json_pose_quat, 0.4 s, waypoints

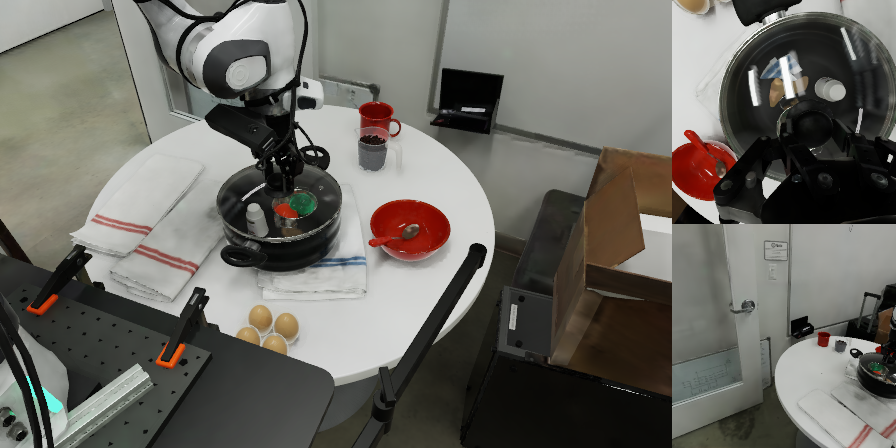R 554 -67 153, -3 0 -100, 34 94 -1, 46. Camera -128 -437 753, 69 25 -68, 35 -94 1
{"arm": {"position": [0.554, -0.067, 0.153], "rotation": [0.012, -0.175, -0.985, 0.002], "gripper": 0.046}}

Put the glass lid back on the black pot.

{"arm": {"position": [0.556, -0.068, 0.149], "rotation": [0.003, -0.177, -0.984, 0.002], "gripper": 0.006}}
